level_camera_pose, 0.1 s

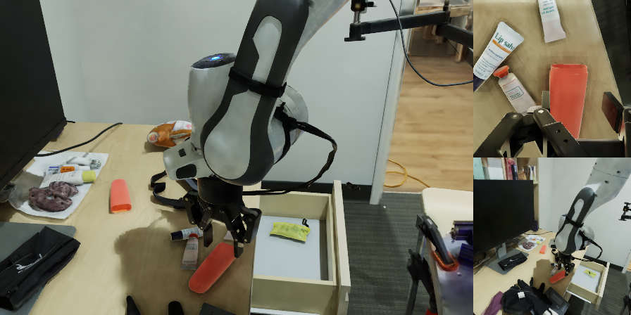R -24 589 680, 3 100 0, 87 -2 -49, 57. Camera 631, 0 51 86, 100 0 0
R494647420503600500587498451057

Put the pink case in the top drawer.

R493652421501600499587499451057
